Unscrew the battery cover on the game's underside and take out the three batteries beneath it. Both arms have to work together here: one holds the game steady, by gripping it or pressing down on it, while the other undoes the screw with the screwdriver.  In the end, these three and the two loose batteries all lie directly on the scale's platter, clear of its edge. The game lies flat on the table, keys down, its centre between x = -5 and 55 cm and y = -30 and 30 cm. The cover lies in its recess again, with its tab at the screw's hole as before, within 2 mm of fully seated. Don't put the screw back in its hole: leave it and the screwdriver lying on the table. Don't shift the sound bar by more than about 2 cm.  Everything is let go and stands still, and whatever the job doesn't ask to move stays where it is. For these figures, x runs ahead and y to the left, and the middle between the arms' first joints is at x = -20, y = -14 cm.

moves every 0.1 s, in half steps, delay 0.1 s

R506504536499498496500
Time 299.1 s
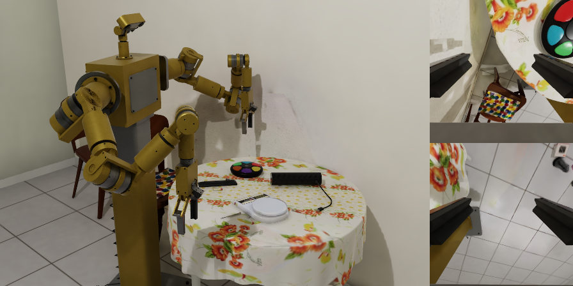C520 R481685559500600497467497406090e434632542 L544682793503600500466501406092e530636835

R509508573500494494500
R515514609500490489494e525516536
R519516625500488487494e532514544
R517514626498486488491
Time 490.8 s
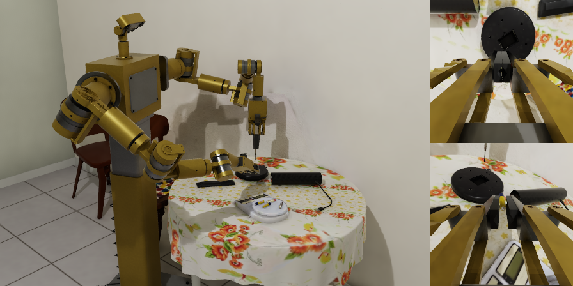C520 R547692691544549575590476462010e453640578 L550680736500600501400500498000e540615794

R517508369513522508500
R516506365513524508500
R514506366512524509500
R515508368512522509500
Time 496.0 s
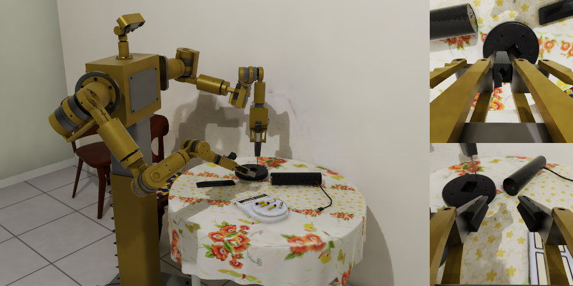C520 R539694697566552553564498423049e442656589 L551686726500600500401500513000e538615787

R475498632499500504511
R483508625499500504508
R511524592501502504505
R530530568
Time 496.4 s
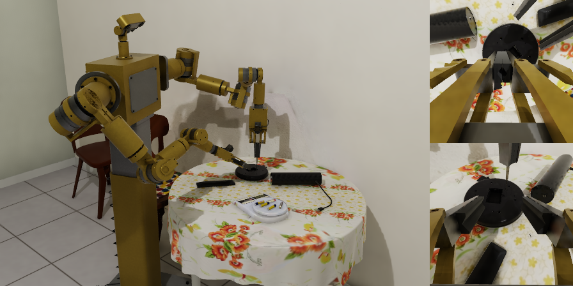C520 R537696721566555551562499422060e442657612 L551687725500600500401500514000e538616786

R521524529
R505504509
hold
hold
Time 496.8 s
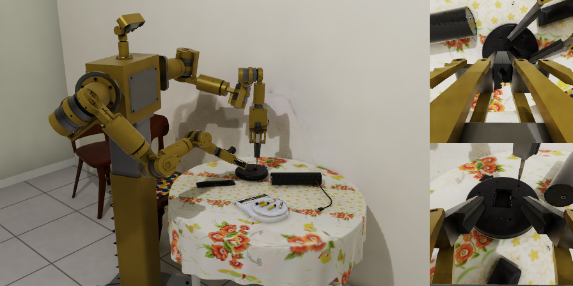C520 R540701726565556551562500421060e442655619 L551687725500600500401500514000e538616786

hold
L501500502500518500500
L501500502501538502500
L503500501500550500500
L502500499500556500500
L503500501500560500500
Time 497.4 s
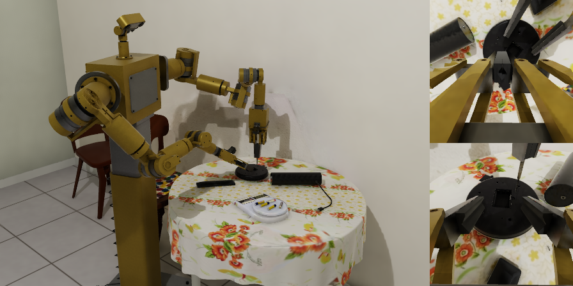C520 R540701726565556551562500421060e442655619 L551687726499600500410499544000e538615787

L504498501500560500500
L504498501500558500500
L503498501500558500500
L503500501499560498500
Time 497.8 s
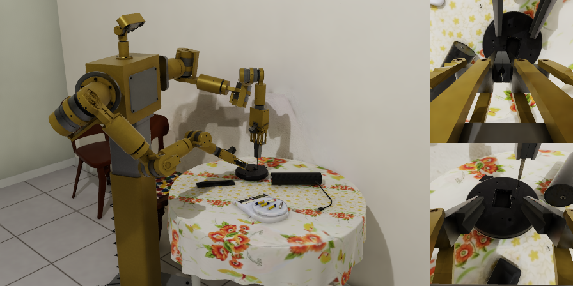C520 R540701726565556551562500421060e442655619 L551687726499600501440499580000e538614787

L504500501499560498500
L503500501500560500500
L503498501500558500500
L503498501500548500500
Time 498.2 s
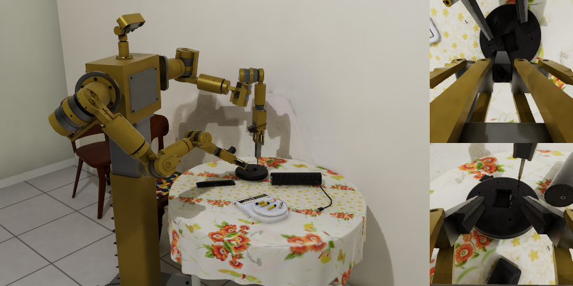C520 R540701726565556551562500421060e442655619 L552688726500600500483500598000e539613788

L503498501500540500500
L502500499500520500500
hold
hold
